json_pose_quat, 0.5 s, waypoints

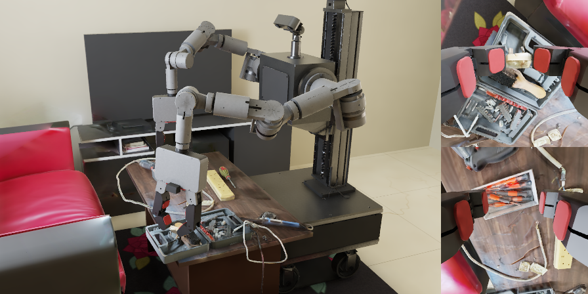R 474 -245 108, -1 -1 -100, -99 17 1, 106. L 627 377 79, 10 0 -99, 58 -81 6, 19. Camera 936 1683 870, -32 -88 -34, -94 34 0
{"right": {"position": [0.474, -0.245, 0.108], "rotation": [0.005, 0.643, -0.766, 0.000], "gripper": 0.106}, "left": {"position": [0.627, 0.377, 0.079], "rotation": [0.014, 0.951, 0.306, 0.050], "gripper": 0.019}}

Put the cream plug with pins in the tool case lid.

{"right": {"position": [0.474, -0.246, 0.108], "rotation": [-0.002, 0.645, -0.764, -0.001]}, "left": {"position": [0.627, 0.377, 0.053], "rotation": [0.011, 0.950, 0.308, 0.050], "gripper": 0.010}}
